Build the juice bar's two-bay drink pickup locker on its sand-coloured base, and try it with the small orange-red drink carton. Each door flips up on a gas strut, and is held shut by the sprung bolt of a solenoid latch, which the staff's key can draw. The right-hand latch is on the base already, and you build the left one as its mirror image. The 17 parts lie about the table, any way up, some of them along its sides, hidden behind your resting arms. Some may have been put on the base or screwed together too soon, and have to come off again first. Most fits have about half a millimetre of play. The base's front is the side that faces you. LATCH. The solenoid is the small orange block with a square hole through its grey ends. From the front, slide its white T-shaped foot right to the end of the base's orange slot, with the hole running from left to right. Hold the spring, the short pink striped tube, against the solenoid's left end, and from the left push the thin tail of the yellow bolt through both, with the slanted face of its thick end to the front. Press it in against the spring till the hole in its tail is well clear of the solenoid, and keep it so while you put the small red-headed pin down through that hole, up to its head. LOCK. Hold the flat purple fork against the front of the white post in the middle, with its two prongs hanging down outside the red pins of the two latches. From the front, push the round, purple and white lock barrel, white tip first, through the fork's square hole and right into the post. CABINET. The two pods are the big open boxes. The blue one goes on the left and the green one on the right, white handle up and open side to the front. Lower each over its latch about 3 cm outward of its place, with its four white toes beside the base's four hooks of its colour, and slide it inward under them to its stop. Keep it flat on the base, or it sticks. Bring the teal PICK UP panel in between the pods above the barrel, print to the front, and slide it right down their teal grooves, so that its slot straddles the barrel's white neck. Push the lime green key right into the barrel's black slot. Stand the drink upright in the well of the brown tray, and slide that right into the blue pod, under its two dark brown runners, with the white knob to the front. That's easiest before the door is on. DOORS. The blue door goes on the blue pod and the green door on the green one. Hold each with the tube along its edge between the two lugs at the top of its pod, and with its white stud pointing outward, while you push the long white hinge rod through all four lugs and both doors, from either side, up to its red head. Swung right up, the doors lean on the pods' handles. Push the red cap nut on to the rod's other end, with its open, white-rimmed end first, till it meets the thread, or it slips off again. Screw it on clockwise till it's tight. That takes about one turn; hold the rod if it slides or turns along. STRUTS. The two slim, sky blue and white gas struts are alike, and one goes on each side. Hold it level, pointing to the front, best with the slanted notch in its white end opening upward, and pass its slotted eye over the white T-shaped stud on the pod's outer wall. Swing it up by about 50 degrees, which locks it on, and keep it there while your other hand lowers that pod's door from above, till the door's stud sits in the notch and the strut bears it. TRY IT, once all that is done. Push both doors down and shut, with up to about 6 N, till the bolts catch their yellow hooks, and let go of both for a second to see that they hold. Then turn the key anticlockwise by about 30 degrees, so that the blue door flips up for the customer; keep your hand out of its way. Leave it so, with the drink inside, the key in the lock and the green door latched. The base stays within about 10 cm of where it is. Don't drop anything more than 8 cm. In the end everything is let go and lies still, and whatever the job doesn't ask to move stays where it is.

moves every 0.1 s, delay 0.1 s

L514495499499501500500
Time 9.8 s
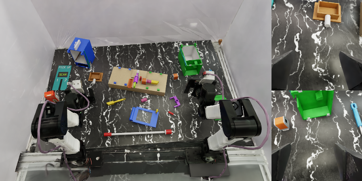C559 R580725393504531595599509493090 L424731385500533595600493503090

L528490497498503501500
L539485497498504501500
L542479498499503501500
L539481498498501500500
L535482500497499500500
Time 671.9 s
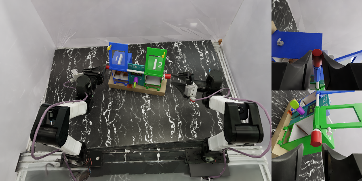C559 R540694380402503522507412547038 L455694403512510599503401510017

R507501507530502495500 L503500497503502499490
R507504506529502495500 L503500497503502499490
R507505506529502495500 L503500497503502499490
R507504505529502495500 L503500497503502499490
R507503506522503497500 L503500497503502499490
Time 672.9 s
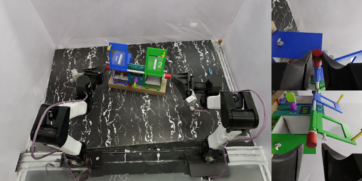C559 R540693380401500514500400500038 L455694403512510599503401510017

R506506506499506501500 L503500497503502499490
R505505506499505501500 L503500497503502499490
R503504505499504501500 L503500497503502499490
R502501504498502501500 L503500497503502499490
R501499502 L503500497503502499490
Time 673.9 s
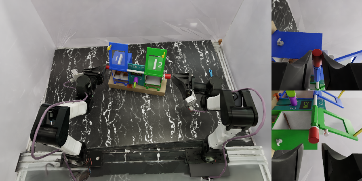C559 R542694381402500520500400500038 L455694403512510599503401510017

L503500497503502499490
L503500497503502499490
L503500497503502499490
R495499501 L503500497503502499490
R491499501501500499500 L503500497503502499490
R491499501 L503500497503502499490
R491499503 L503500497503502499490
R488496502503500499500 L503500497503502499490
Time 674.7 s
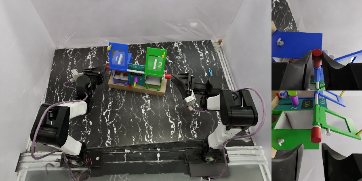C559 R542696382402500521500400502038 L455694403512510599503401510017

R488494502504499499500 L503500497503502499490
R487493502504499499500 L503500497503502499490
R487492503505499499500 L503500497503502499490
R488492503505500499500 L503500497503502499490
R490493502504499499500 L503500497503502499490
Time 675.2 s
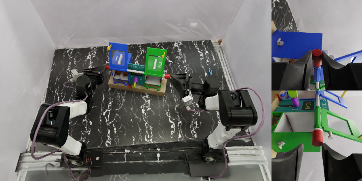C559 R539696382402500521500400502038 L455694403512510599503401510017

R493493502504500500500 L503500497503502499490
R495493502504499500500 L503500497503502499490
R495492501504499500500 L503500497503502499490
R495493501503499500472 L503500497503502499490
R495494501503499500472 L503500497503502499490
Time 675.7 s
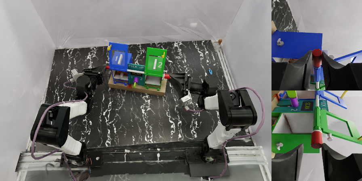C559 R538696382402500521500400501035 L455694403512510599503401510017

R496495501502499500479 L503500497503502499490
R497500500499500500488 L503500497503502499490
R497500500499500500488 L503500497503502499490
R497500500499500500488 L503500497503502499490
R497500500 L503500497503502499490
R497500500 L503500497503502499490
R498500500 L503500497503502499490
R498500500 L503500497503502499490
R497500500 L503500497503502499490
R497500500 L503500497503502499490
R497500500 L503500497503502499490
R498500500 L503500497503502499490
R498500500 L503500497503502499490
R497500500 L503500497503502499490
R497500500 L503500497503502499490
R498500500 L503500497503502499490
R498500500 L503500497503502499490
R497500500 L503500497503502499490
R497500500 L503500497503502499490
R497500500492500501490 L503500497503502499490
R496499500484500503490 L503500497503502499490
R495499500477500505490 L503500497503502499490
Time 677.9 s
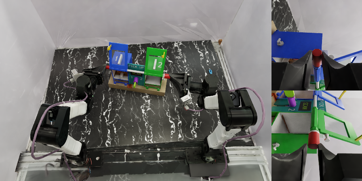C559 R538694383402500521500400500023 L455694403512510599503401510017

R495499501473499506490 L503500497503502499490
R495498501471499507490 L503500497503502499490
R494498501470499507490 L503500497503502499490
R495498501469499507490 L504500497503502499490
R496498501469500507490 L504500497503502499490
